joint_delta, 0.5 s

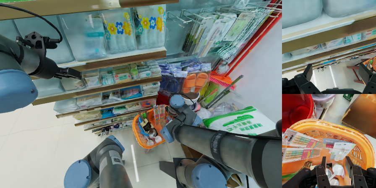R joints -54 -96 -145 -30 78 83, 374 -238 835, 10 -18 -98, -75 -66 4, 39. L joints -44 -55 -110 -84 70 41, 380 347 1271, 48 0 -88, -1 -100 -1, 88. Camera 70 7 1602, 56 2 -83, 3 -100 -1

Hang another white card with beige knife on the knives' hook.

R578242424791454637501 L500500500500500500501
